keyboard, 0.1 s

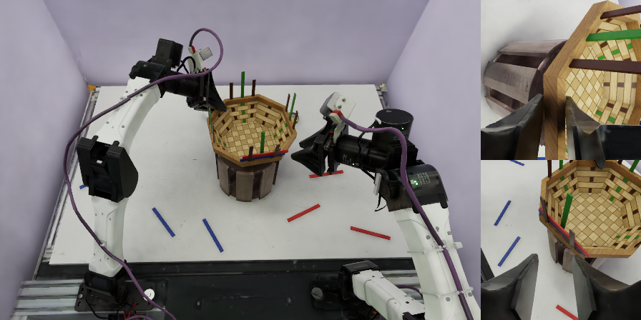R 132 565 399, -82 28 50, 52 0 85, 31. L -51 688 631, 79 55 25, 61 -71 -37, 19. Camera 927, 1 84 55, 100 -1 0

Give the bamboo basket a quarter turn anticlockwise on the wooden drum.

L> a6 r6 s6 q5 x13
